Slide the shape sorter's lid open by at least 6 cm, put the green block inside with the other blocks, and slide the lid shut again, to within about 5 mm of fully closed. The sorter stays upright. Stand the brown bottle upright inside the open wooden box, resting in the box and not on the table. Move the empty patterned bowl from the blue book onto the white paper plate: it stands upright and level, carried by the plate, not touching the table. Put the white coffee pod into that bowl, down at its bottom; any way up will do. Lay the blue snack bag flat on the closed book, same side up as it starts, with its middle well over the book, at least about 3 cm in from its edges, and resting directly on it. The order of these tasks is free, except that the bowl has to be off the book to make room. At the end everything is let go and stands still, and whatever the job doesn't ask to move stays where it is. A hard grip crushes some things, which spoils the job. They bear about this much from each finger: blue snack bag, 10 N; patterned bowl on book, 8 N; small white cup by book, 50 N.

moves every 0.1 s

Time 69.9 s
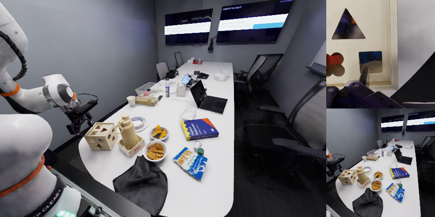C531 R381617376510599498491499400087e400462309

R496521512501495500500
R497520512502497500500
R497519511502497500500
R498519511
R498519510
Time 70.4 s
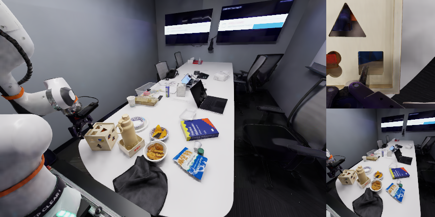C531 R381622376510600498494498400087e398464313

R498519511
R498516510
R498513510
R498511510
R497509510
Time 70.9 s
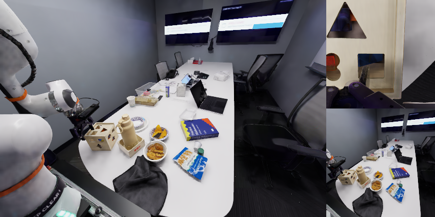C531 R381624376510600498495498400087e398465316

R497508510
R497508508
R498506505
R498504502
R498501500
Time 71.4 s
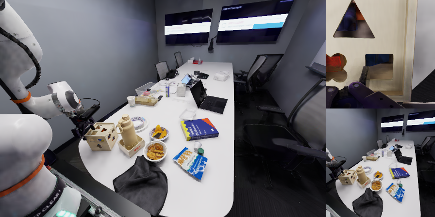C531 R381626379510600499495500400087e397467319

hold
R499498499
R500498499
R501498499
R501498499
R501498499
R501498499
R501498499
R501498499
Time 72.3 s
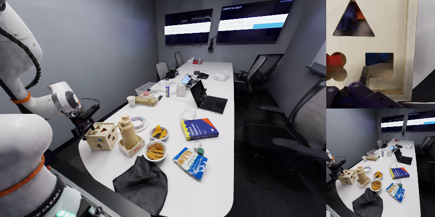C531 R380627379510600499495500400087e396467320

R502497500500500500465
R504496500500500500465
R504501500500500500467
R503507499500500500476
R502512499500499500486
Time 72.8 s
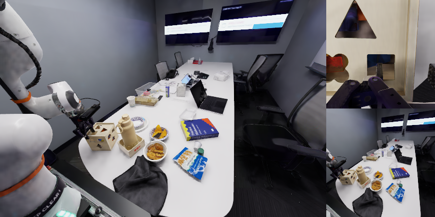C531 R381626379510599500495501400054e397467320

R501518498499500500495
R500517498
R499515498
R511511499
R523508500
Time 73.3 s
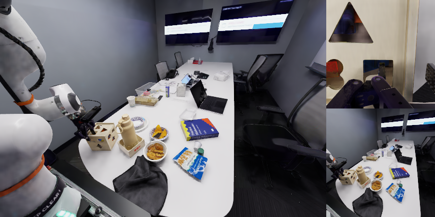C531 R382629378510599499495500400052e396468322

R532506500
R535506499
R533505497
R526504497
R521504496
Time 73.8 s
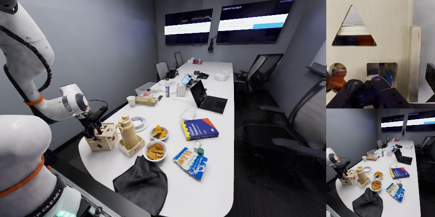C531 R392630379511599499493500400052e399468323

R517503496
R515503496
R515502496
R514502496
R514502496
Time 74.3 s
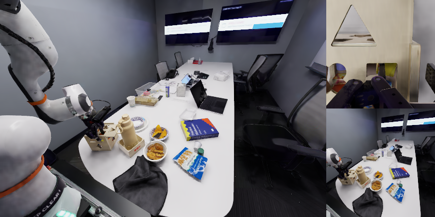C531 R397630379511599499493500400052e401468323

R514502496
R512501497
R509501497
R506501497
R504501497
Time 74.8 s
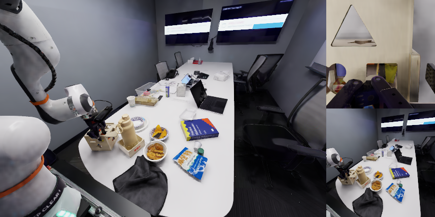C531 R399631379511599499493500400052e402468323

R504501497
R504501497
R503501498
R501500498
hold
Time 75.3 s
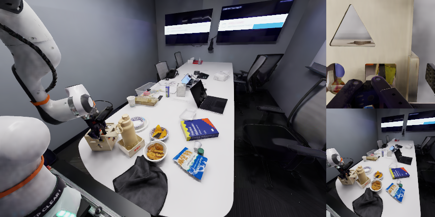C531 R400631378510599499495500400052e403468323

hold
hold
hold
hold
R498487499
R497475498
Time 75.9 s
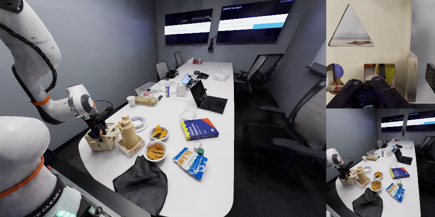C531 R400631378510600499495500400052e403468323

R497461498500502500500
R497450498501504500500
R498445497501507500500
R500443495501510500500
R503444494501513501500
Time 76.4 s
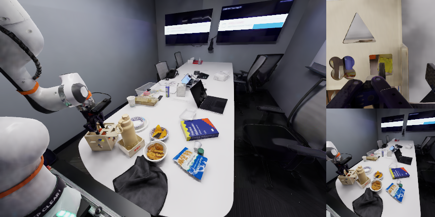C531 R401615378510599499488500401052e405462306

R506445494501514501500
R510448494501516501500
R513450494501517501500
R518453493501518501500
R521456493501519502500
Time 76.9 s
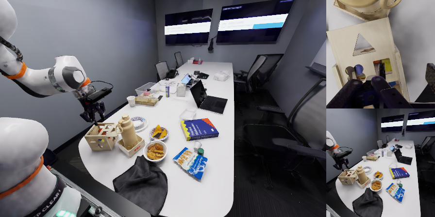C531 R407599377510599498473501404052e407459288

R527461494501520502500
R530465495501520502500
R534470496501520502500
R536474497501519502500
R538479498501518502500
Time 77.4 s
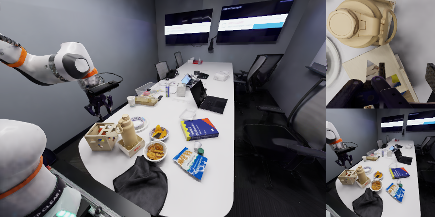C531 R422587374509600498451502413052e409459275

R540482499501518502500
R541486500501517501500
R543489500500516501500
R544492501500515500500
R546494501500514500500
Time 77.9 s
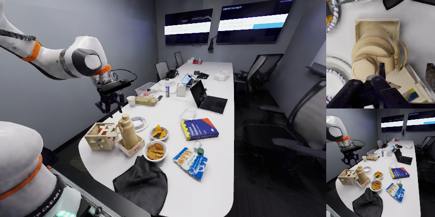C531 R436584372506600498436503423052e409459272

R547496502499514500500
R549498502499514500500
R550499503498513499500
R551501504498513499500
R552501505498512499500
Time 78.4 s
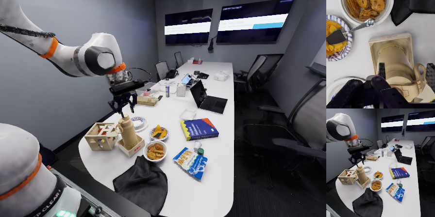C531 R455582369505600499423503436052e410459274

R553502505498512499500
R554502506498512499500
R554502506499512500500
R555503506499512500500
R554504507499512500500
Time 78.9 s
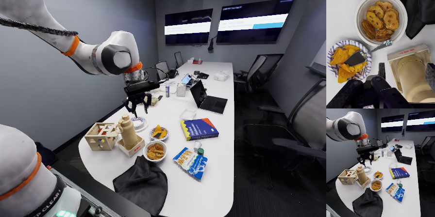C531 R473582366505600498414503449052e413459280

R553507508499512500500
R553509509500513501500
R553513510500513501500
R554515510500513500500
R554519510500513500500
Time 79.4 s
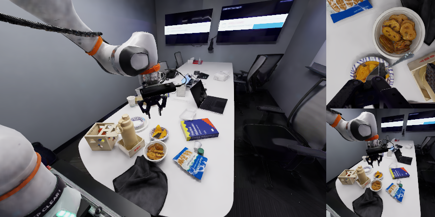C531 R490584364503600498407502464052e418460290

R553521510500513500500
R553524510500513500500
R553526510499513499500
R552528510499513499500
R552530510499513499500
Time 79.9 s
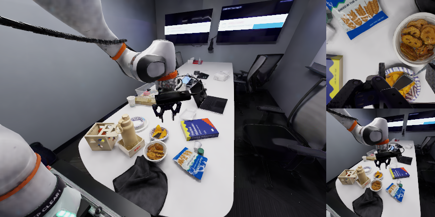C531 R506591363501600499402501481052e425463302

R551533510499513499500
R551534510499513499500
R550536510500513499500
R549537510500513499500
R547539511500512499500
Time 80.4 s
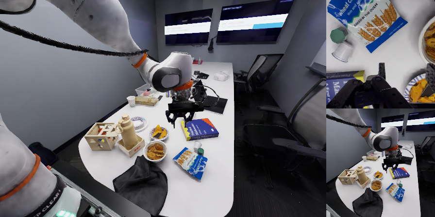C531 R521601361500600499400500499052e434470315

R546540512500512499500
R544542513500512499500
R544543514500512499500
R543544514500512499500
R542545514500513499500
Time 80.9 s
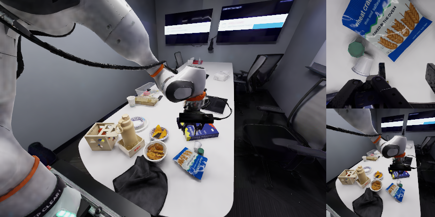C531 R533612359500600499401500513052e443479324

R541546514500513499500
R540547514500514499500
R530537515500510499500
R527535516500509499500
R524532517501509499500
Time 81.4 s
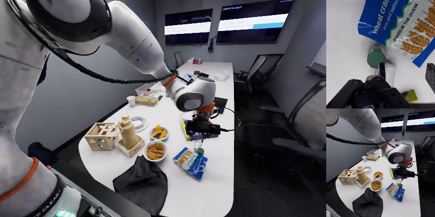C531 R544625358499600499403500526052e453491329

R522530517501509499500
R519526516501507499500
R517524515500506499500
R514522515500506499500
R512521516501505500500
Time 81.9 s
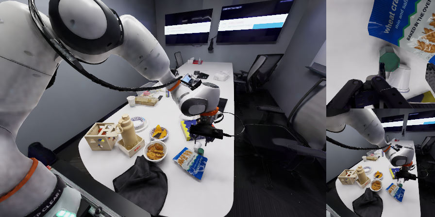C531 R549631358500600499405500532052e457497331

R510520516501505500500
R509519515501505500500
R509518514500505500500
R508518515500504500500
R507517515500503500500
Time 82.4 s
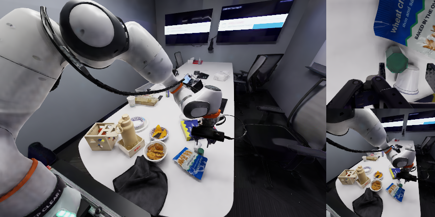C531 R552634358500600499407500536052e459500332

R504515515
R503513515
R501511515
R501510515
R500509515
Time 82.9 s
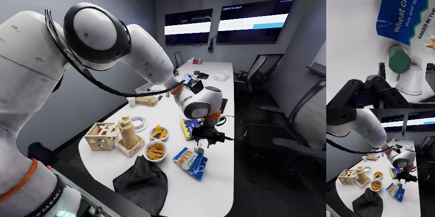C531 R553635358500600499407501537052e460502332

R500509515
R500509512
R500507508
R500504504
hold
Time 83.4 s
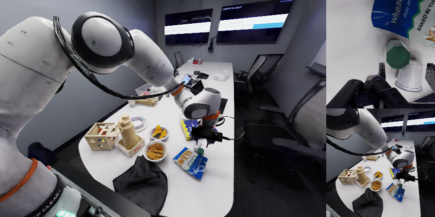C531 R553638362500600500407500538052e461505333

R500498500
R499497499
R499497498
R499498497
R498498497
R498498498
